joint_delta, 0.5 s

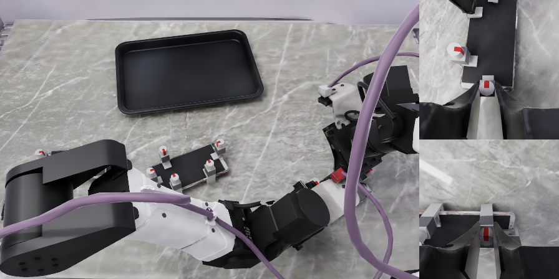R joints 6 80 43 -28 -11 -23, 274 -255 56, 40 24 -89, 53 -85 1, 16. L joints -77 118 65 21 -25 -2, 184 -178 45, 58 -65 -49, -80 -57 -19, 16. Camera -116 2 711, 57 0 -82, 0 -100 0

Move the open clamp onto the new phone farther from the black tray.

R526587581431535506484 L533489471525575443484
